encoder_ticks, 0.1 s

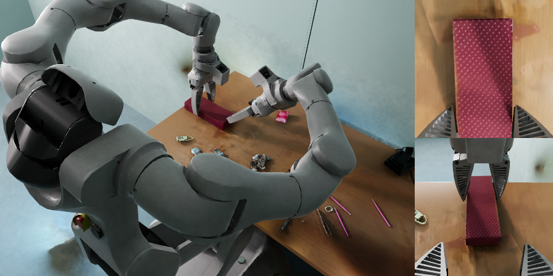R joints -20 -25 -71 -70 27 -30 56, 585 107 101, 3 67 -74, 100 -3 1, 98. L joints -8 38 117 -71 -24 29 -64, 582 271 32, -1 0 -100, -100 -3 1, 73. Camera -224 -457 983, 52 46 -72, 66 -75 0
1818,1763,1244,1247,2353,1710,2688,98,1960,2479,3378,1242,1776,2375,1325,73

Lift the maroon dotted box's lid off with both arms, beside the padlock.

1817,1773,1244,1251,2353,1706,2683,92,1955,2494,3382,1219,1778,2376,1332,70
